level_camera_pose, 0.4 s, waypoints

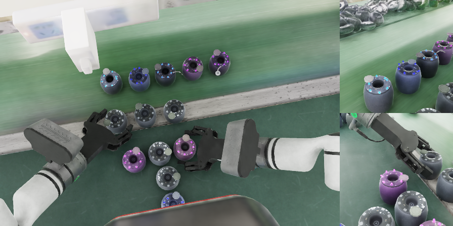R 41 751 142, -72 68 17, 23 -1 97, 64. L -125 745 200, 43 58 69, 85 0 -52, 64. Camera 783, 0 96 29, 100 0 0
R510688285428568517523499597064 L469686300543558569585500448064

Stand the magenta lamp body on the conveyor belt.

R509689285428567517523500597043 L467680294542557570586500448066
